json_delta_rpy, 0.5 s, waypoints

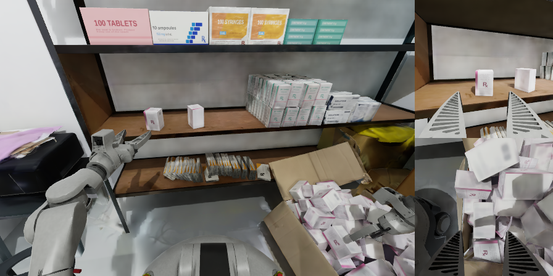R 243 -586 -265, 19 18 -96, 17 -97 -15, 89. L 490 309 63, 99 -12 -1, -12 -99 2, 99. Base. Camera -124 25 387, 87 -1 -49, -1 -100 0

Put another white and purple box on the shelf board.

{"right": {"position": {"x": -4.1, "y": 0.4, "z": -22.8}, "rotation": {"roll": -0.1, "pitch": 1.2, "yaw": 0.0}, "grip": 0.71}, "left": {"rotation": {"roll": 0.1, "pitch": 0.0, "yaw": 0.1}, "grip": 0.84}, "base": {"forward": -0.1, "left": -0.1, "turn_left": 0.0}}
